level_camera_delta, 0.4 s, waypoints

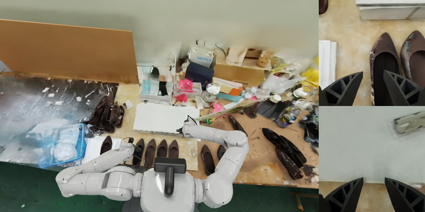R 217 1247 537, 3 93 35, 100 -3 -3, 36. L -188 1229 401, 4 92 39, 99 0 -10, 43. Camera 1347, 1 84 53, 100 -1 0

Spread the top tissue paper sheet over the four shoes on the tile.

R626490520485506503501 L500500500500500500501
